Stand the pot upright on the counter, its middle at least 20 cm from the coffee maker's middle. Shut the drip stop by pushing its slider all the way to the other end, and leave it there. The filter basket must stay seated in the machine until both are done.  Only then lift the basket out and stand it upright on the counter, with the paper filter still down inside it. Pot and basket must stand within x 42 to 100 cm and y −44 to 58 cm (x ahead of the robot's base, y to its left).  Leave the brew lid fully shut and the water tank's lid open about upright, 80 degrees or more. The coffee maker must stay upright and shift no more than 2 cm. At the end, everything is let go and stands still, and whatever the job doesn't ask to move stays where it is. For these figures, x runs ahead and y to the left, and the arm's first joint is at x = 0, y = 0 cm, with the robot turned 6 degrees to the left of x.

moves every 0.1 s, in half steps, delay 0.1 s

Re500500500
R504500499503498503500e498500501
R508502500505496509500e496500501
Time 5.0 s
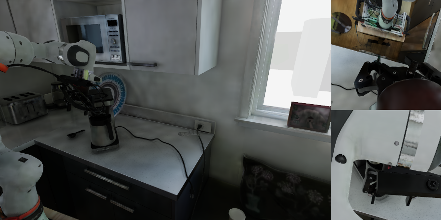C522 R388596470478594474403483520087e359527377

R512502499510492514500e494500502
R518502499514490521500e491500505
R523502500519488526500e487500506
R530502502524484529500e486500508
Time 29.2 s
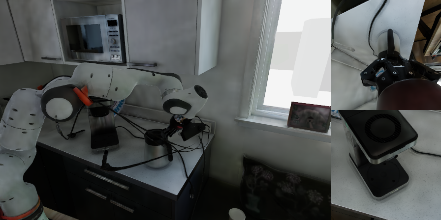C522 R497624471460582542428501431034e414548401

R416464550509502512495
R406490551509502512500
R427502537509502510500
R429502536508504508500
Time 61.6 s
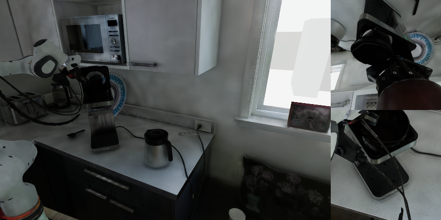C522 R385578537536576554425489565005e304551399

R502504499
R502504499
R502504499
R503494495502496501496
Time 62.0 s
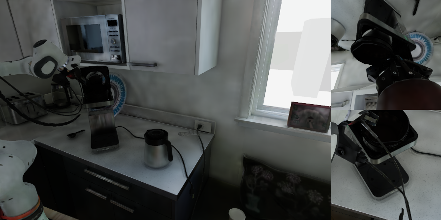C522 R385578537536576555424489565005e304550398

R504486493504492501496
R505476488506490500496
R505470486506490500496
R503468487506488498496
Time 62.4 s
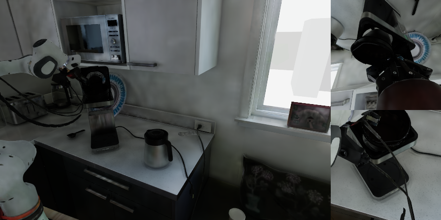C522 R386575535534574558422487561005e305550396

R501466487506488498496
R499462488503488497496
R497458490501488498496
R494452493499490498495
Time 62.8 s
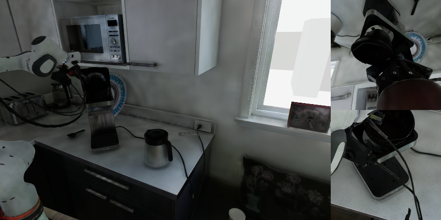C522 R387570532532572561419487557005e306548393

R490446494499490498496
R487438497498490499496
R485428498498490499496
R485418498495490497496
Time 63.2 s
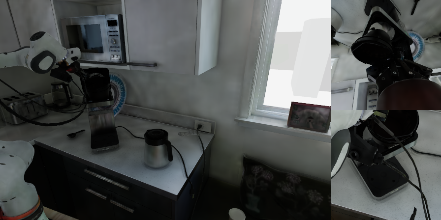C522 R388564530530572563417488554005e307547391

R485410498495490495496
R488408495495490495496
R492408492495490497496
R496412486497490497496
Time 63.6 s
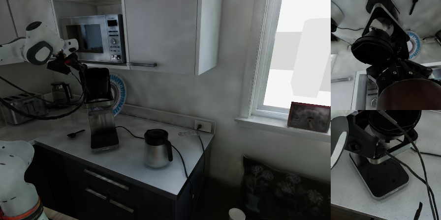C522 R387553528529571564414490551005e308546390

R499418482498490499496
R504438468500492500496
R506458455502494501496
R510482445505496503496
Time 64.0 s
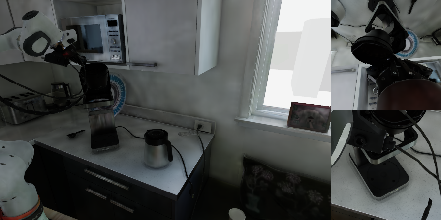C522 R390543522526570566413488547005e309545387

R510500437507498504496
R509520435511500503496
R507528434514500505496
R505532441515500502496
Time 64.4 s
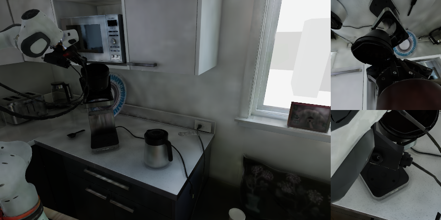C522 R393547513523568569413483546005e308547380

R505532443515502500496
R505532449512502499496
R503532451510502497496
R501528458508502498496
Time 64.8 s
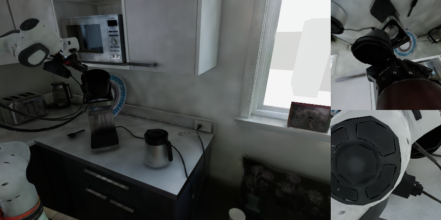C522 R396553505522566572413480545005e305550374

R499524465508500498496
R498520471506500498496
R498518476505500496496
R497512480
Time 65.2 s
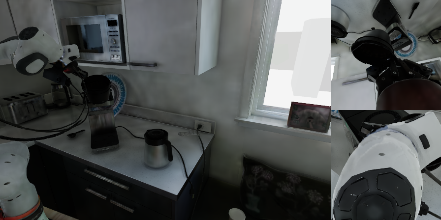C522 R397560499522565573413479545005e303554370

R495506483
R496500485
R498498484
R501500475499500496496
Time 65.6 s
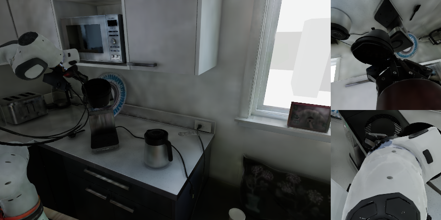C522 R398562496523565573413480545005e302555368

R504502468496500495496
R511508458487496491496
R519516447478492487496
R534520466473480485496
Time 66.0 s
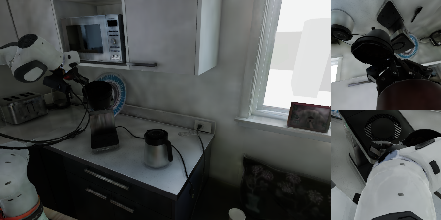C522 R401565491523567571412484544005e302556367

R547520489470470481496
R559520511468462482496
R568522527468458482496
R573518538469456484496
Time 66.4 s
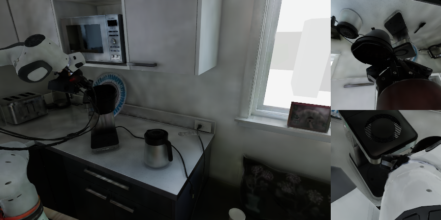C522 R409571489519574564404500529005e308549370

R574514542469454486496
R567516542472458487496
R560520537474462488496
R548538532478470489496
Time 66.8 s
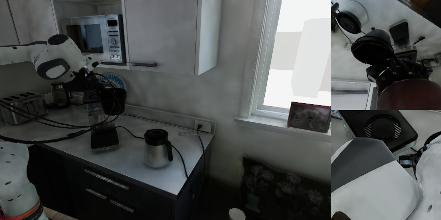C522 R417577492513580559401508511005e318540374

R536554525483476490496
R529560521487482491496
R520568519492488492496
R511576516494494493496
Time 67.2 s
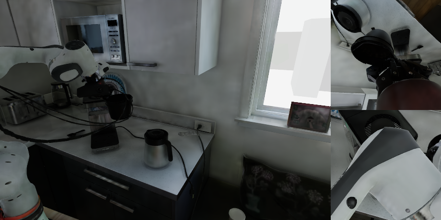C522 R422588494508583554401510499005e326535378

R504582514496498493496
R498560515
R496560516
R496562516
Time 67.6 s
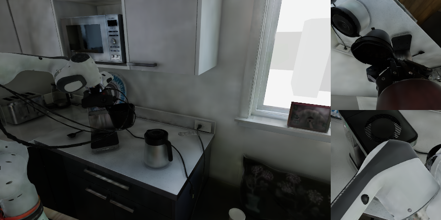C522 R422601493509585552401511498005e329534380

R498572517
R498556517
R498560517
R499564519
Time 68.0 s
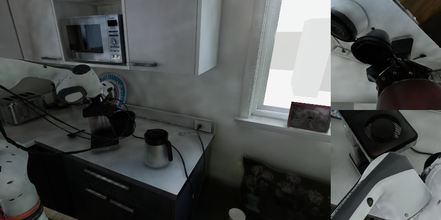C522 R422613493509585552401512498005e331533381

R499574521
R497558519
R499562521
R500564523
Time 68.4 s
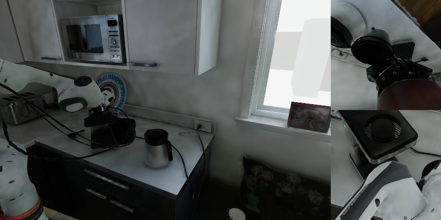C522 R422626493510585552401512498005e337530384

R498574523
R498558523
R498560523
R501556527
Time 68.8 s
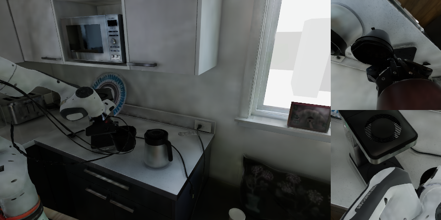C522 R422637492510585552401512498005e343528387

R499540527
R499538527
R499534527
R501530527
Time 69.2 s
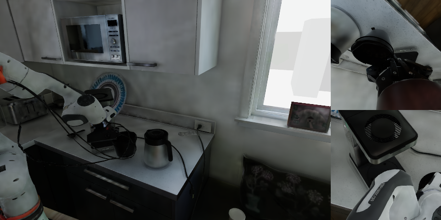C522 R422645492510585552401512498005e349527391

R501522527
R502516529
R502508531
R505502534
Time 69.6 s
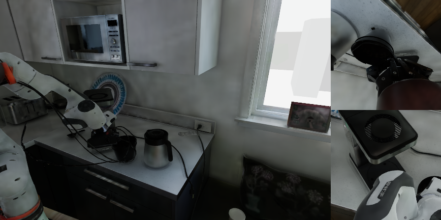C522 R421651491510585551401513498005e354527394

R505500534506498498496
R506500536506498500496
R508500535506500500496
R508496535
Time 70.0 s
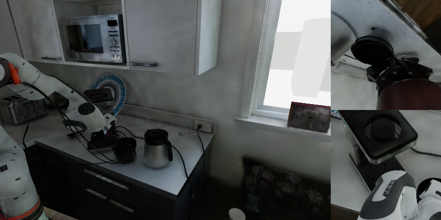C522 R421653491509585551401512498005e355527395

R508492535
R505492532
R504492530
R504492528
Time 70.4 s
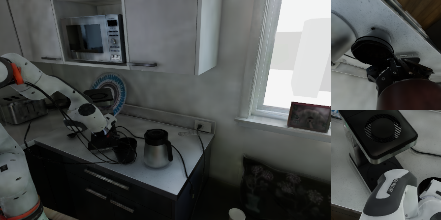C522 R422653492510585552401513498005e357527397

R504492528
R503492526
R503492520
R504494514
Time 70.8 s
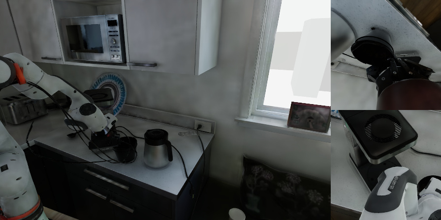C522 R422653495509584553401512498005e358527398

R504494505
R502494499
R499496498
R499496496
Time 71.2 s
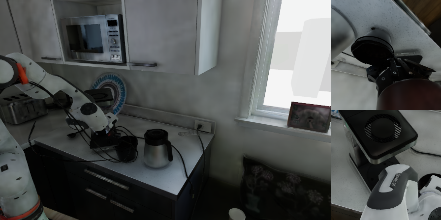C522 R422653496510584553401512498005e359527398

R497496497
R497496497
R497496497499500498516
R497496497499500498516
R497496497500500500514
R497498497500500500505
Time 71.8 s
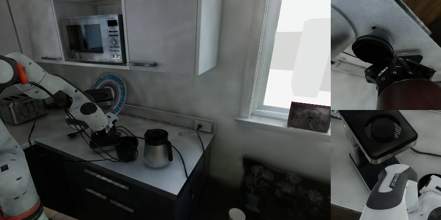C522 R422652496510584553401513498021e359527398

R496502495
R495504495
R495506495
R495504497
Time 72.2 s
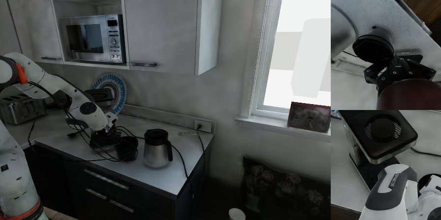C522 R422652496510584553401513498021e358527398

R498502499
hold
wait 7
R494458500
R487414497
